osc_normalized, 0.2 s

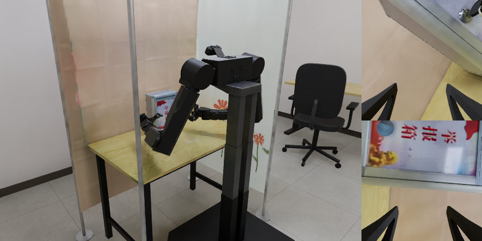R 597 -144 146, 91 41 -2, -2 8 100, 69. L 628 183 149, 91 -41 1, -21 -51 -83, 70. Base. Camera -775 1046 737, 72 -60 -34, -64 -77 0

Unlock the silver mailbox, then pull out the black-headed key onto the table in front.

[-0.103, 0.156, -0.011, -0.027, -0.012, -0.094, -0.40, -0.012, 0.013, -0.015, -0.217, 0.077, 0.029, -0.41, 0.000, 0.000, 0.000]
